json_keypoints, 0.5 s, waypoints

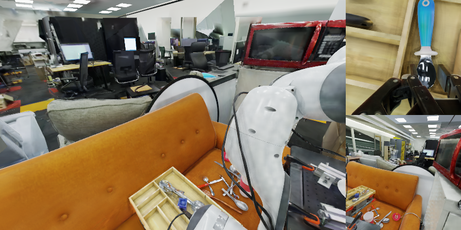R 371 374 197, 1 -39 -92, -100 -1 -1, 34. Camera 335 585 903, 54 -68 -49, -79 -61 -3
{"arm": {"points": [369.5, 420.8, 307.2, 398.2, 374.1, 197.1, 344.0, 373.8, 196.5]}}

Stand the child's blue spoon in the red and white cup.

{"arm": {"points": [369.5, 420.7, 307.0, 381.7, 373.8, 196.7, 361.7, 373.7, 196.4]}}
